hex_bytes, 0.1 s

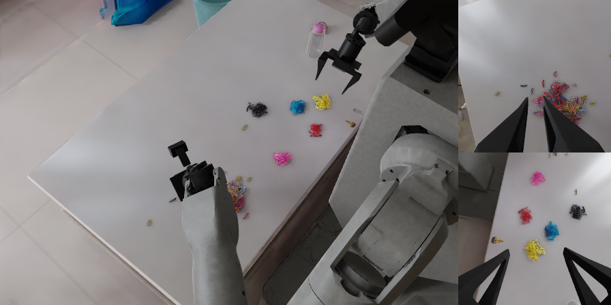R 315 1092 917, -37 84 -40, -85 -13 50, 89. L -115 1088 574, -29 85 44, 86 2 52, 25. Camera 1209, 0 85 52, 100 0 0

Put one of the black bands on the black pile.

7B58187AF79582A8A200880D80E8197E47CA84FBC2
